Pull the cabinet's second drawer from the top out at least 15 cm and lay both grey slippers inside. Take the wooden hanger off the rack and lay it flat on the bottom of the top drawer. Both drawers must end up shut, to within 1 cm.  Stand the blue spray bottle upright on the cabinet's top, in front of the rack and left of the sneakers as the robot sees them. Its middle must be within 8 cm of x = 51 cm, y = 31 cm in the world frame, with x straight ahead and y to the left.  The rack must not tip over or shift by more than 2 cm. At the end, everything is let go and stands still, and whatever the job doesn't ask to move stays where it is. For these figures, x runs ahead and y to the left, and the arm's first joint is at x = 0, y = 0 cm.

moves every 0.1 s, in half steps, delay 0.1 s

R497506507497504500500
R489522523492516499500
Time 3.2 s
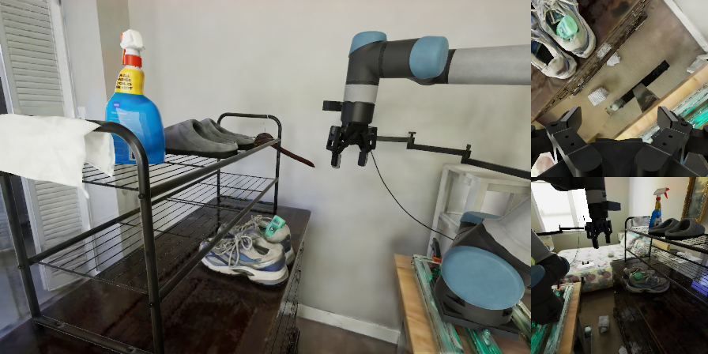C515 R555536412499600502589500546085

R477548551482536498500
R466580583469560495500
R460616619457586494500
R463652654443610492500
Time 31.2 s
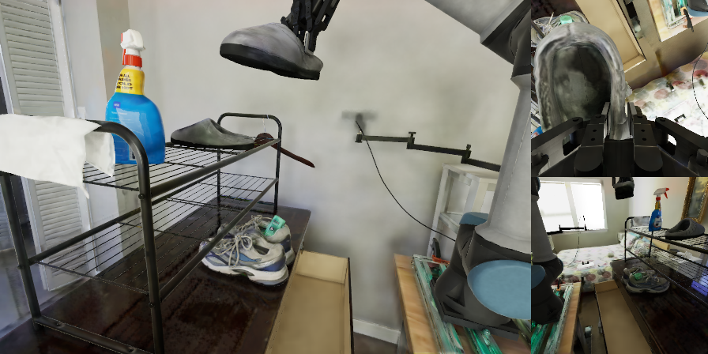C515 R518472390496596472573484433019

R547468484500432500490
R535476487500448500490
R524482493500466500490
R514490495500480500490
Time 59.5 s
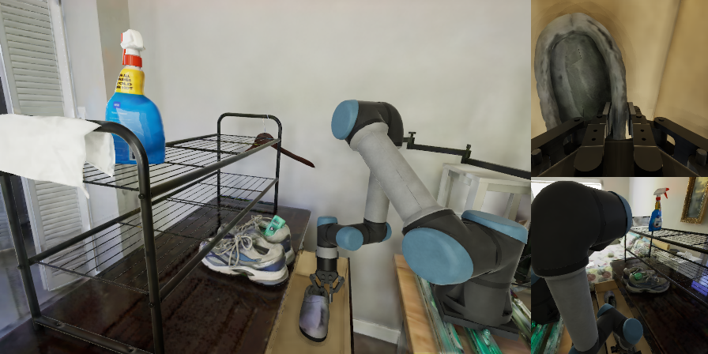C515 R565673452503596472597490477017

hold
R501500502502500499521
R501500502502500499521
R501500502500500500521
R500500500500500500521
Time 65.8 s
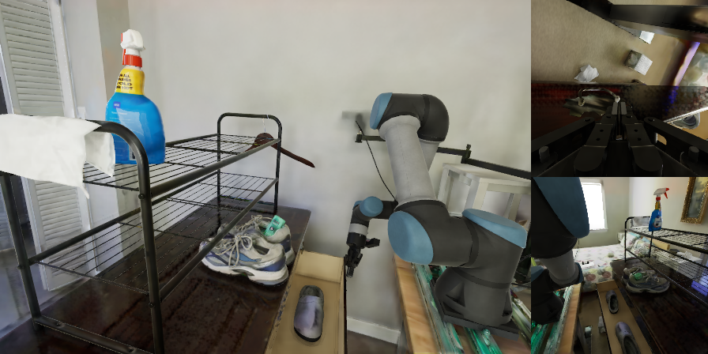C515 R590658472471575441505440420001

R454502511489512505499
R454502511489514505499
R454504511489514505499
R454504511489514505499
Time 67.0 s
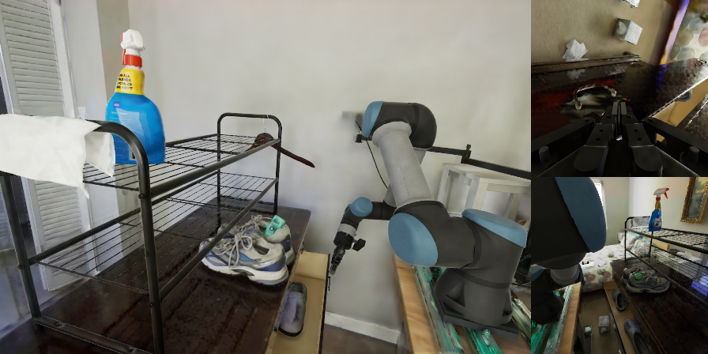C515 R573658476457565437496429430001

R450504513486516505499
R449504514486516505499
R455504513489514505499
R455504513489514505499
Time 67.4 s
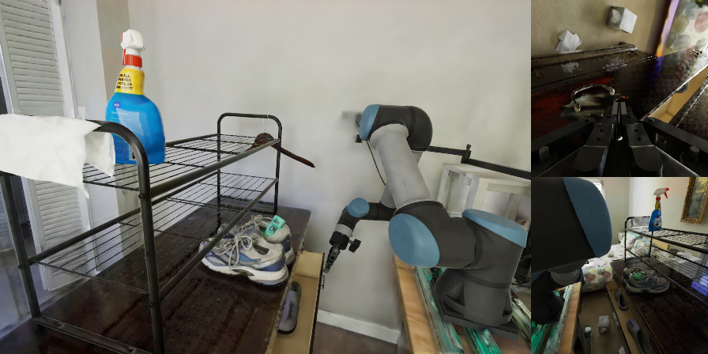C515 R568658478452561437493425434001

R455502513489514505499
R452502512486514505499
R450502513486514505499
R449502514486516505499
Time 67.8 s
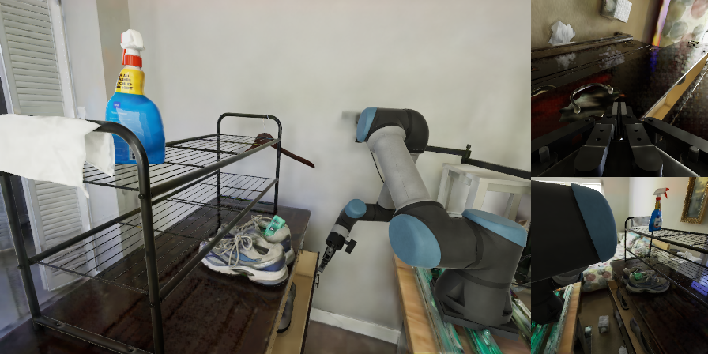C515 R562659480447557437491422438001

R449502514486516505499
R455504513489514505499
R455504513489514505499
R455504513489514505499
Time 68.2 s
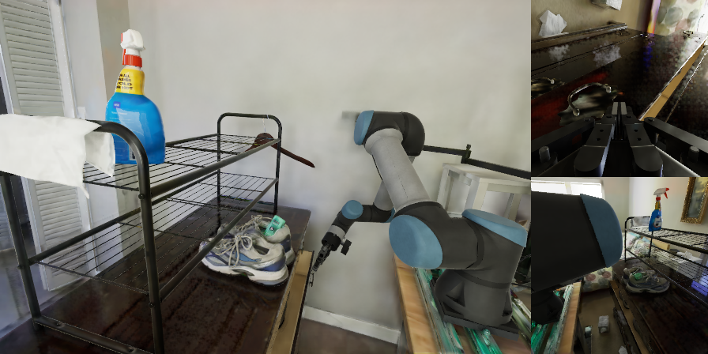C515 R557659481442553438488419443001

R453504514489514505499
R452502515487514507499
R450502516486516505499
R449502514486516505499
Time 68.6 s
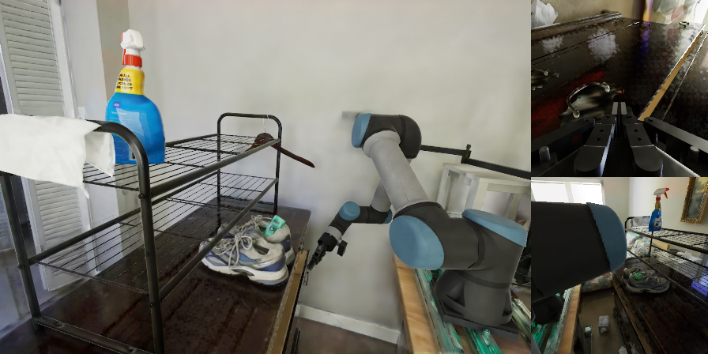C515 R551659483438548439487416447001

R455502513488514504499
R461502511492510503499
R470504509495506503499
R477504506
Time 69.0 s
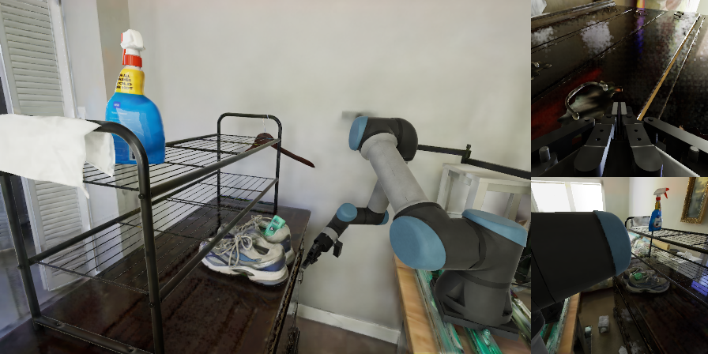C515 R546659485434545440486414451001

R486504505
R514474495499498498534
R538442488498494497534
R548408512498494497534
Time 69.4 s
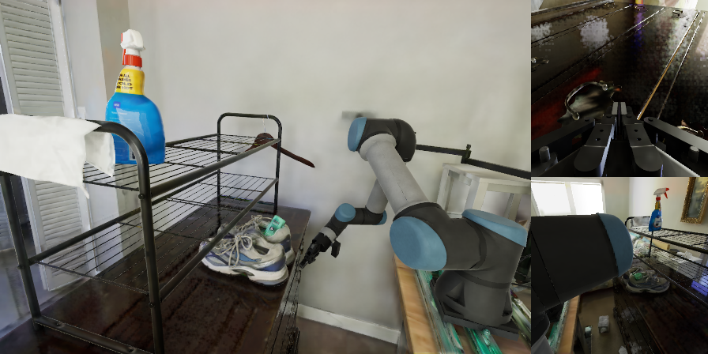C515 R546657485434544439486413452001

R553380540498496497534
R537400542499498498528
R521428537500500500513
R509458523
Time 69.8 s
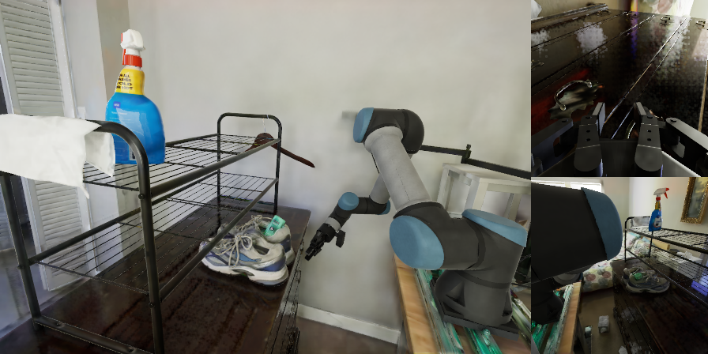C515 R551645488436545438486413453035

R499480513
R496492508
R493496505
R492498503
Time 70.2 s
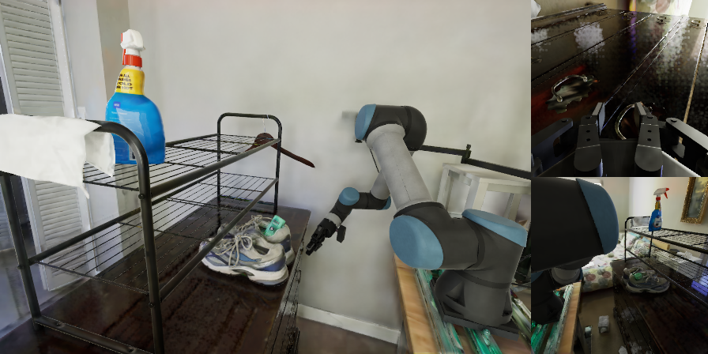C515 R551643489436544438486413453035

R491500501
R491500501
R491500501
R491502501
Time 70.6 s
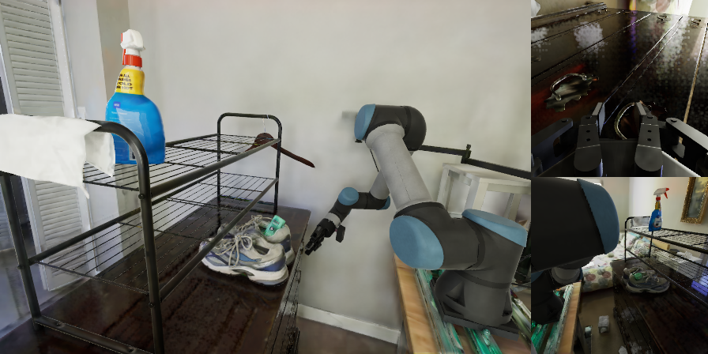C515 R550643489436545438486413453035

R493502500
R493502500
R493502500
R493504500
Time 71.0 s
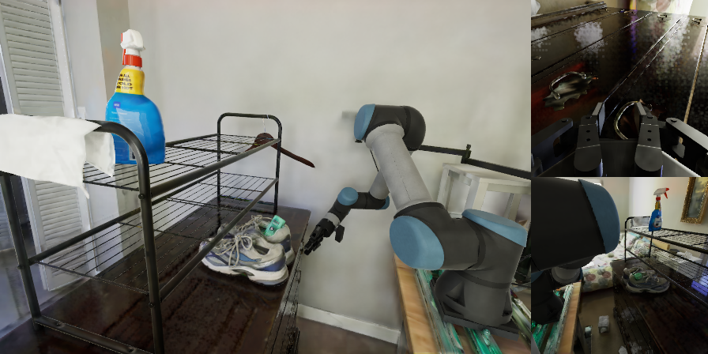C515 R549643489436545438486413452035

R490504500
R493504500
R494504499
R497504500
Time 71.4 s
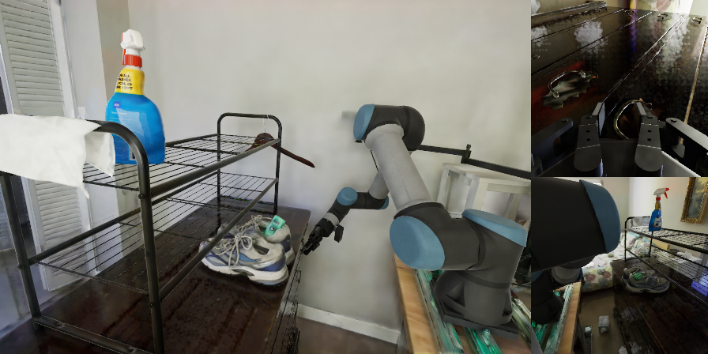C515 R548643489436545438486413452035

R497504500
R497504500
R497504500
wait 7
R503500500500500500491
R503500500500500500491
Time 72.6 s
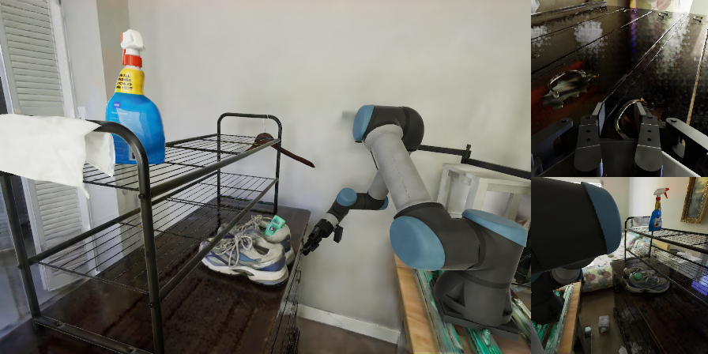C515 R548644489435545438486413452035

R503500500500500500465
R501500502500500500465
R501500502500500500469
R501500502500500500474
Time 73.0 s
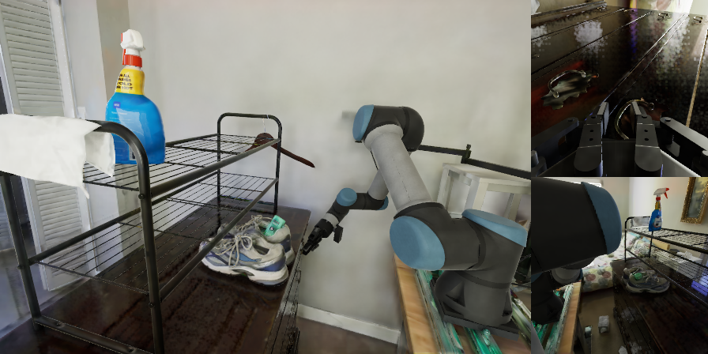C515 R548644489435545438486413452020

R500500500500500500481
R500500500500500500490
R500500500500500500490
R500500500500500500490
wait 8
R512500496
R524500493
R535500490
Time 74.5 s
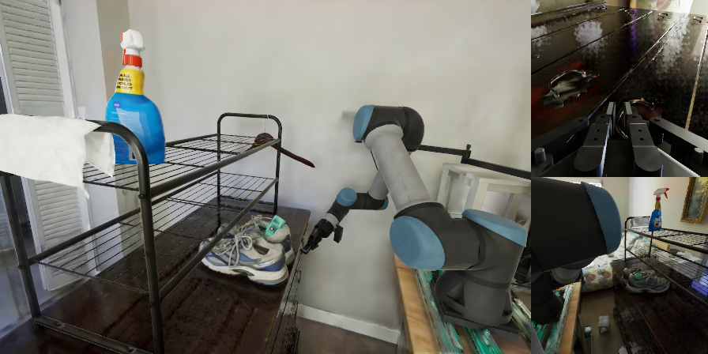C515 R548644489435544438486413452010

R542500487
R548498485
R550498484
R550496484
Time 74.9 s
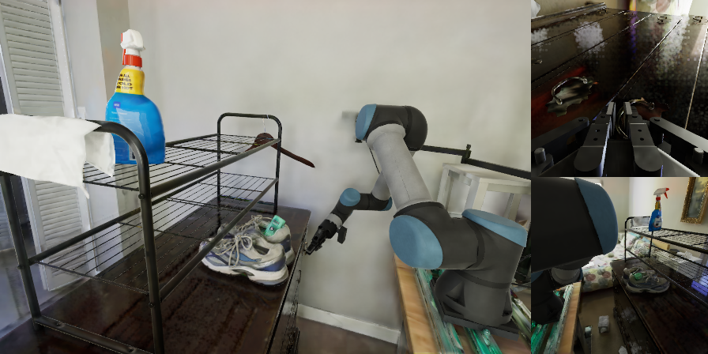C515 R553644488435544438486413453010

R542496487
R542496487
R542496487
R544496486
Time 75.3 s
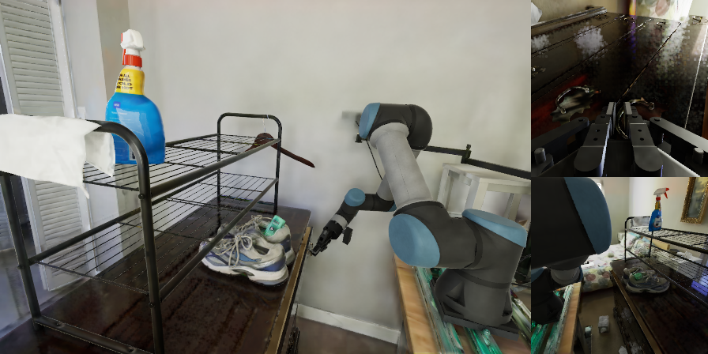C515 R558644486435544438486413453010

R547494486
R548494485
R548494485
R548494485
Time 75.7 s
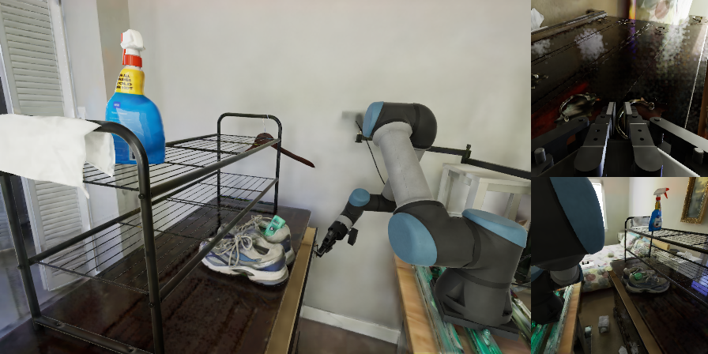C515 R564643484435544438486413453010

R540494487
R540494487
R541494488
R542494487
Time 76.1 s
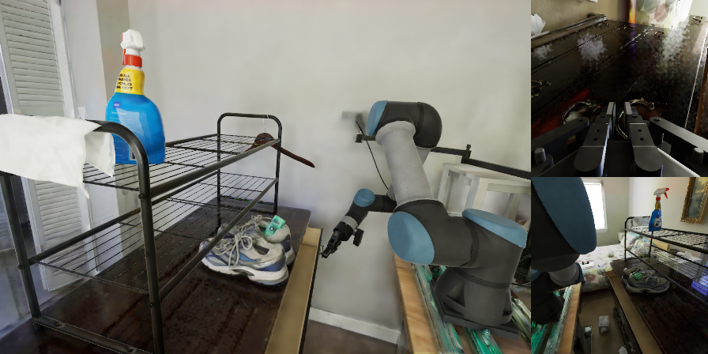C515 R569643483435544438486413452010

R544494486
R547492486
R548492485
R548492485
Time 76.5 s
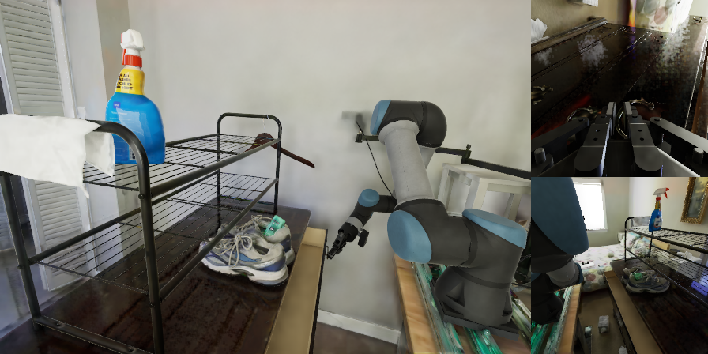C515 R574643481435544438486413452010

R540492487
R540492487
R541492488
R542494487
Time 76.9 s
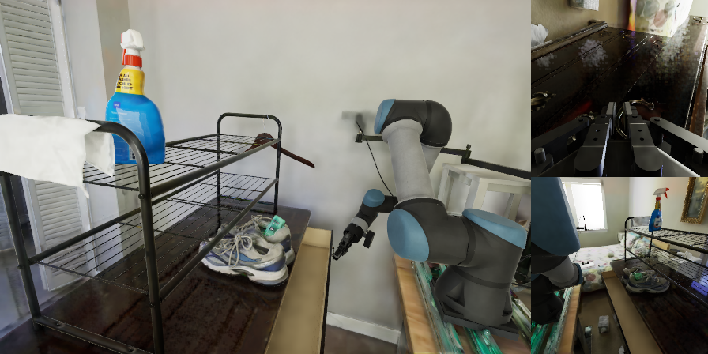C515 R579643480435545438486413452010

R545494487
R547494486
R547494486
R547494486
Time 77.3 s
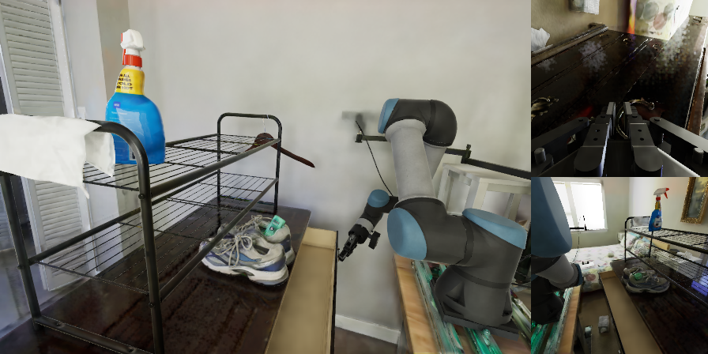C515 R584643478435544438486413452010

R539494489
R537494490
R535494490
R535494490
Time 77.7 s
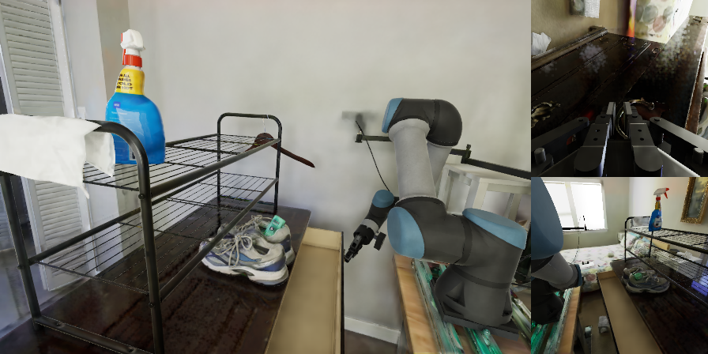C515 R589643477435544438486413453010

R533494491
R531494492
R529494492
R525494494
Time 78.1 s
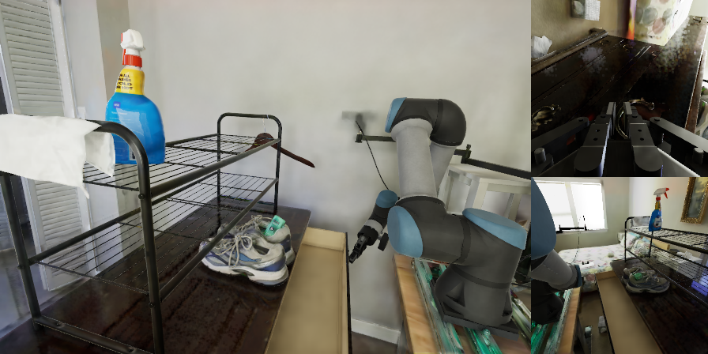C515 R593643476435544438486413453010

R523494494
R521494495
R519494496
R518494497
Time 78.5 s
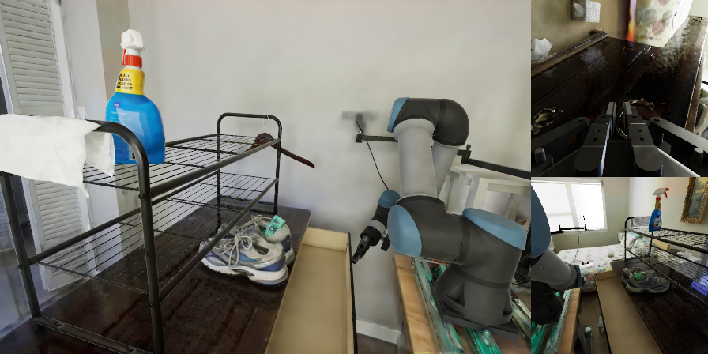C515 R595643475435544438486413453010

R517494496
R515494497
R513494498
R513494498
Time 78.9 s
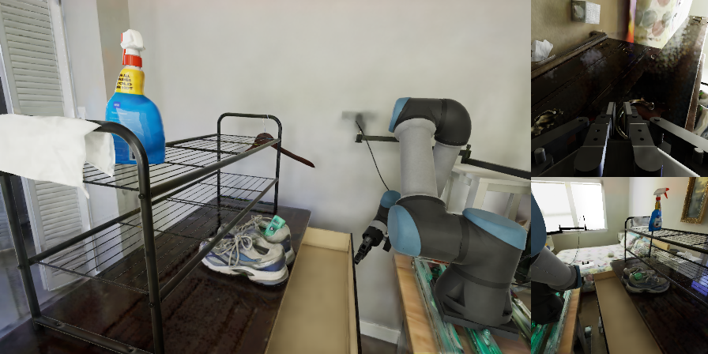C515 R597643474435544438486413453010

R510494497
R510494497
R509494499
R509494499
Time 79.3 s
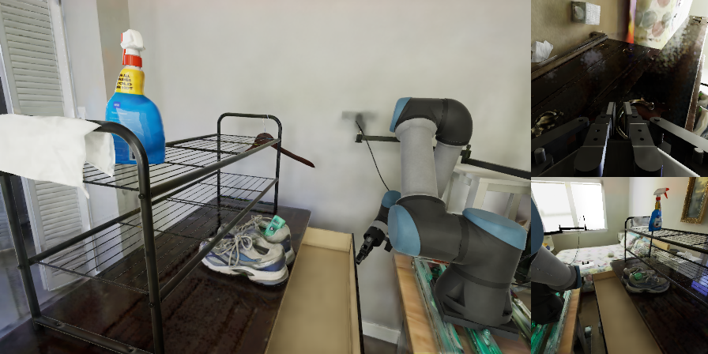C515 R598643474435544438486413453010

R509494499
R509494499
R509494499
R509494499
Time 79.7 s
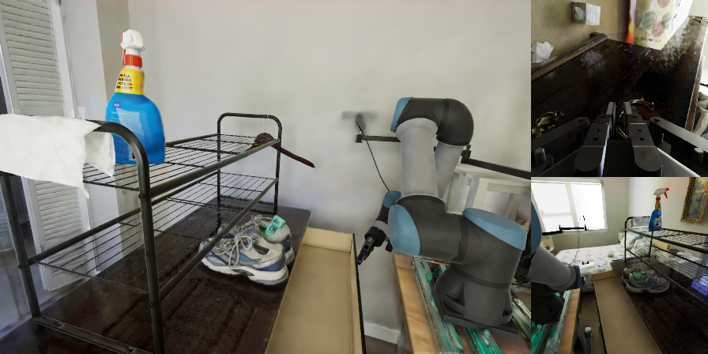C515 R599643474435544438486413453010

R509494499
R509494499
R507494500
R506494501
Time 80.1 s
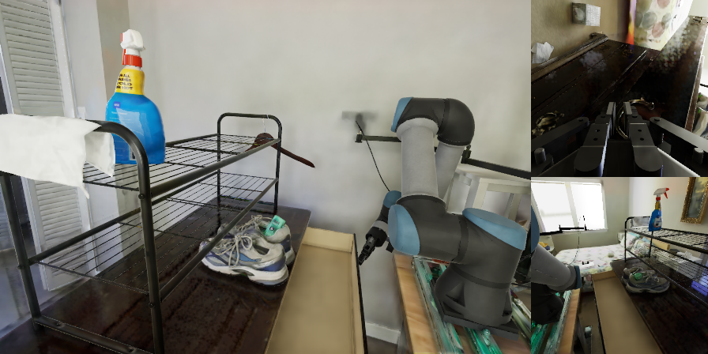C515 R600643473435544438486413453010

R504494499
R503494500
R503494500
R501494502
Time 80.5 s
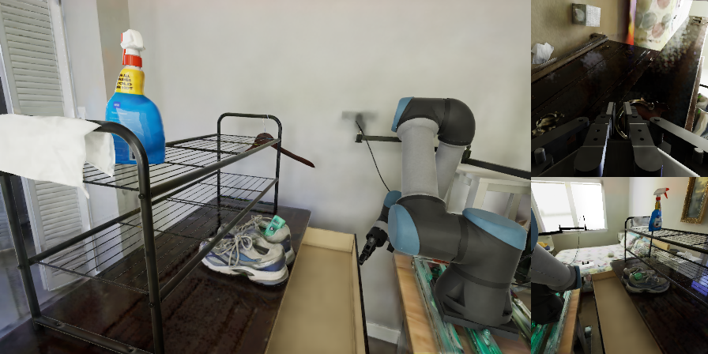C515 R600643473436544438486413452010

R501494502
R500494503
R500494503
R498494501500500500525
R498494501500500500525
R498494501500500500525
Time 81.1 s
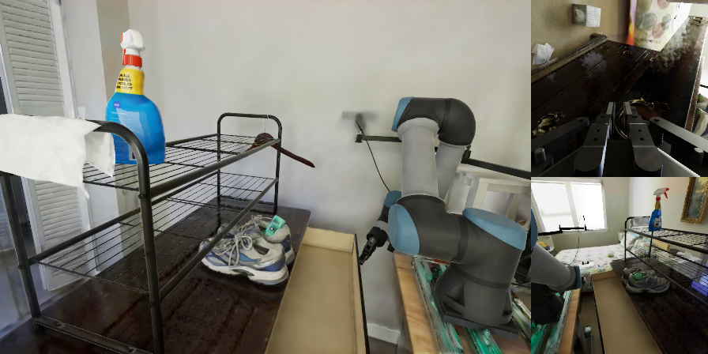C515 R601643473436545438486413452010

R498494501500500500525
R498496501500500500522
R498498501500500500508
hold
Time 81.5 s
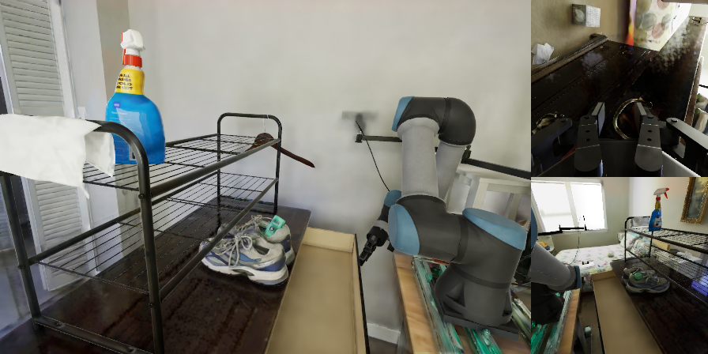C515 R601643473436545438486413452035

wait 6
R520462518
R540424533
R531378530
R518344522502500499500
R490336514515498494507
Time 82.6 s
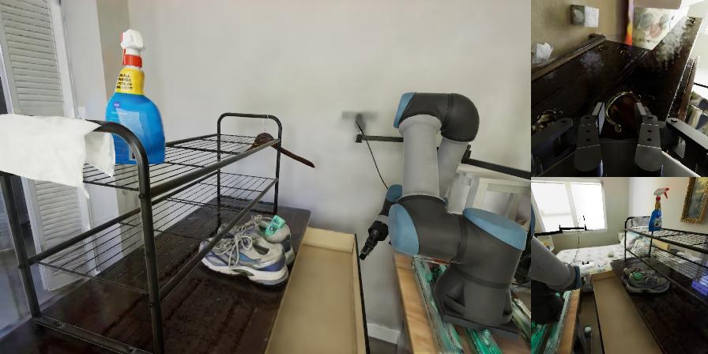C515 R603633476436545438486413452035

R469338508526496489507
R451368508540492484508
R441396507549490480508
R438422510555488478506
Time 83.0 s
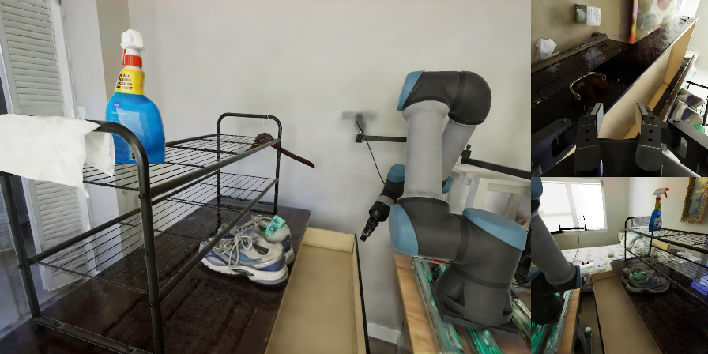C515 R600615478440555442483420442042

R437438511559488475500
R436446514560488474500
R436450516561486476500
R436450516561486476500
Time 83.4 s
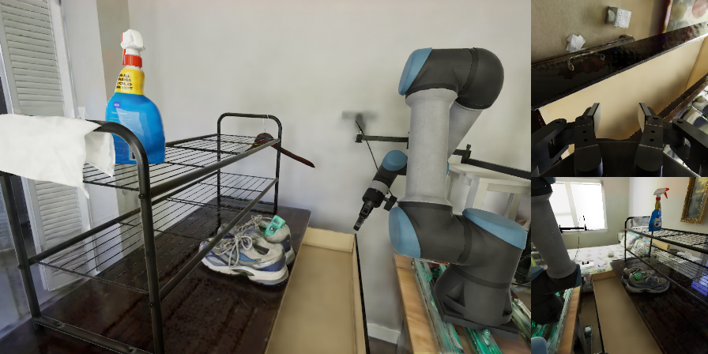C515 R592608480449573455479439424044

R436450516561486476500
R437450515563486475500
R437450515563488475500
R437450515563488475500
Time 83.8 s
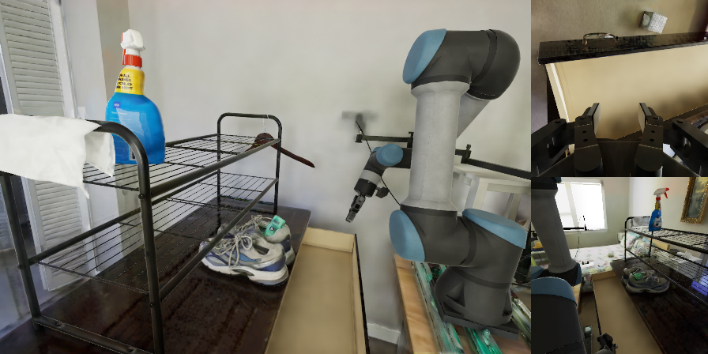C515 R584602482460588473479463410044

R436450516563488475500
R437448518563490477505
R436448521564492479505
R437446523564494484506
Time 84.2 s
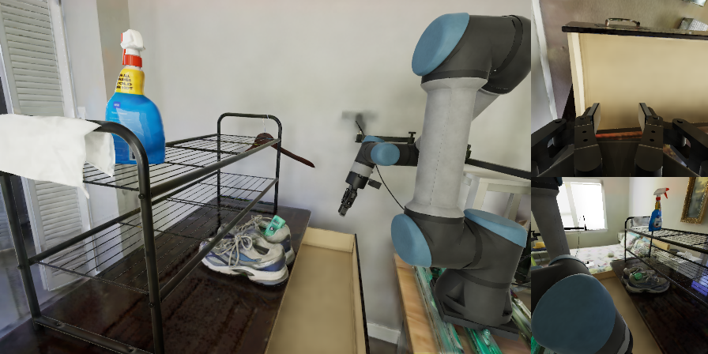C515 R577596485470595496481490402044

R437444525567496487506
R438442527567498491500
R439440529568500496500
R440440530567502501500
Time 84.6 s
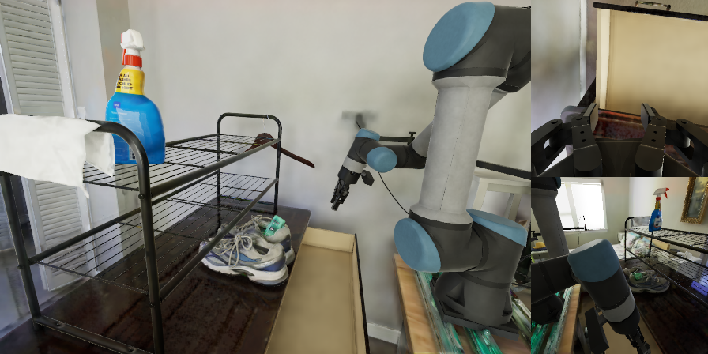C515 R569589488475594522483518403050

R443440531568502506500
R443440531567504508500
R444440532566504510500
R446440531567504511500
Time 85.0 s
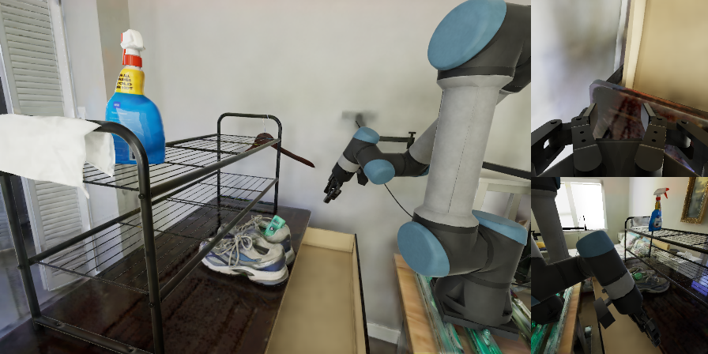C515 R562582493473583548481544412050

R446442531567504511500
R446442531567504511500
R446442531567506511500
R448442530567506511500
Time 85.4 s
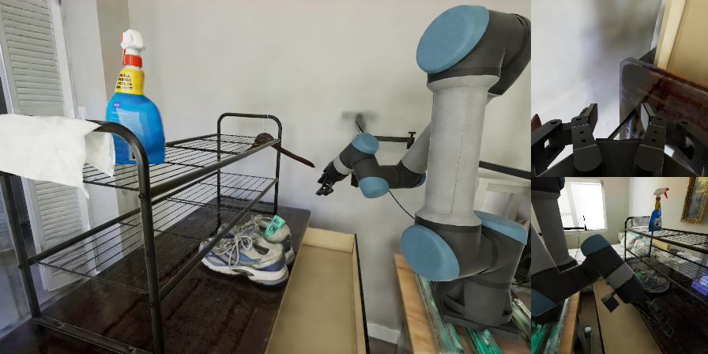C515 R555574497470565570477566429050

R447442528565506512500
R448442530565506512500
R446442531565504512500
R446442531567504511500
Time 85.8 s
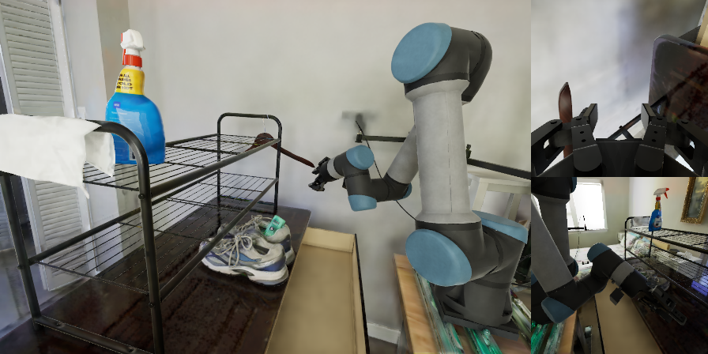C515 R549567501469542586472582450050

R446442531567504511500
R448442530567506511500
R448442530567506511500
R447442528567506511500
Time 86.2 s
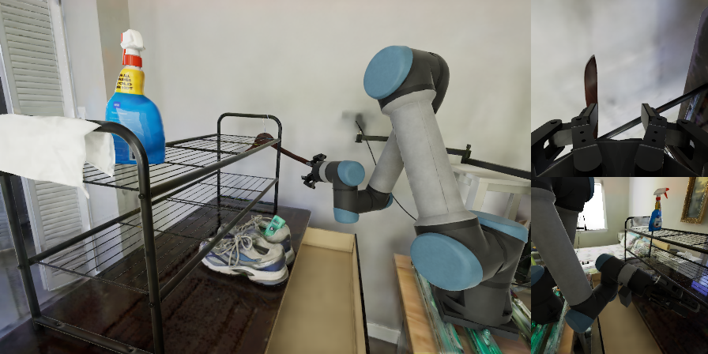C515 R542559505470515594467591475050

R447442528567506511500
R461458521550504508500
R473474514533504506500
R486488508518502502500
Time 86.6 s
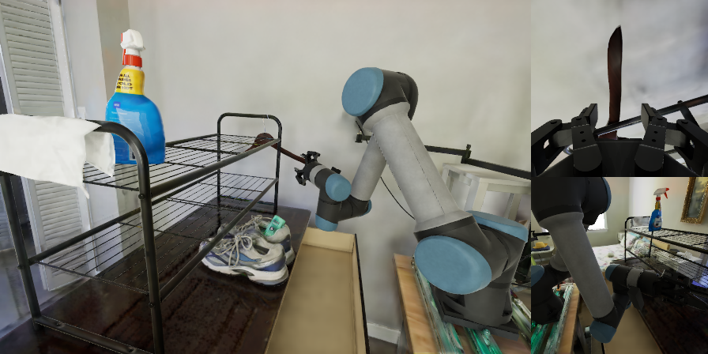C515 R536552508471490595463593499050

R493498505508502501500
hold
R501504502
R501504502
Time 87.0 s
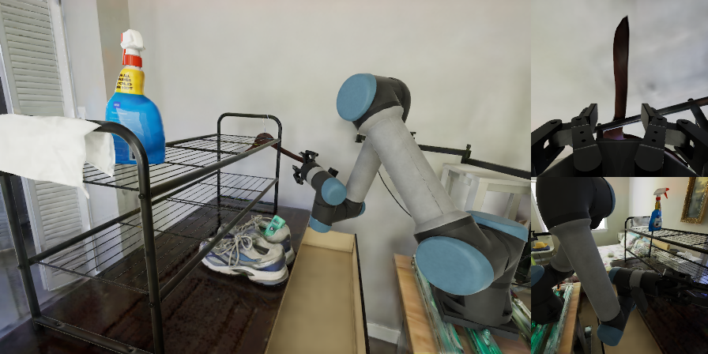C515 R535551509472486595462593503050

R501504502
hold
hold
hold
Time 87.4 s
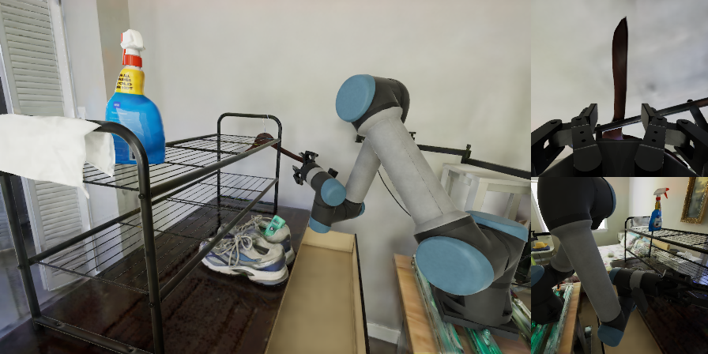C515 R535552509472486595463593503050

hold
R490496537
R474488605
R467482639
R471484624
R481486590
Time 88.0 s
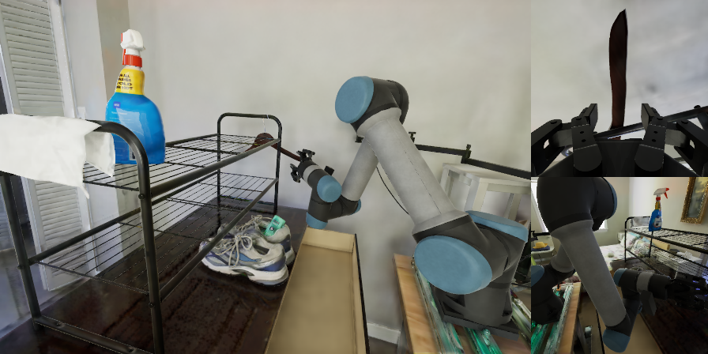C515 R532550520472486595463593503050

R491492553
R495496528
R500498514
R500500507
